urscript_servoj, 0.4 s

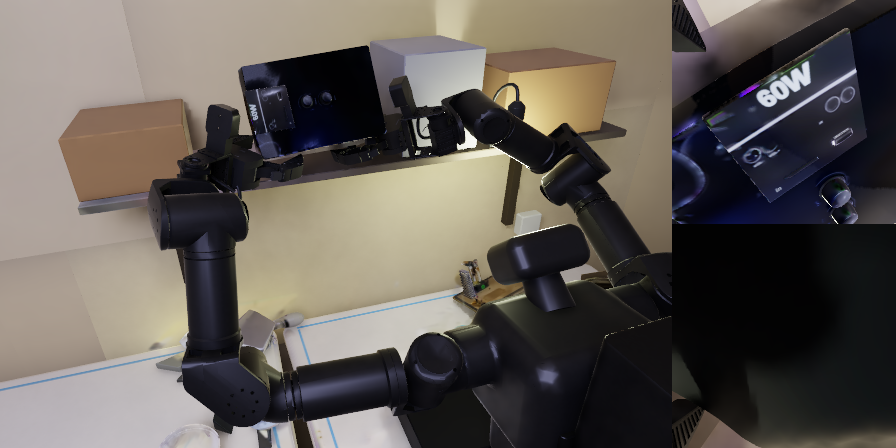R joints -119 -8 63 -80 -106 49 -28, 495 238 700, 63 74 -23, 77 -59 24, 108. L joints 63 95 137 -95 68 65 -56, 394 382 738, 75 -65 -12, -66 -71 -23, 108. Camera -503 522 1060, 84 -23 -48, -29 -96 -4
servoj([-2.0708, -0.1461, 1.0962, -1.3939, -1.8419, 0.8598, -0.4936]) # right
rq_move(0) # right
servoj([1.1037, 1.6525, 2.3947, -1.6601, 1.1953, 1.1357, -0.9727]) # left
rq_move(0) # left

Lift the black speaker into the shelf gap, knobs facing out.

servoj([-2.1050, -0.1368, 1.1409, -1.3468, -1.8488, 0.8335, -0.4412]) # right
servoj([1.1040, 1.6974, 2.3811, -1.6271, 1.1637, 1.1136, -0.9978]) # left
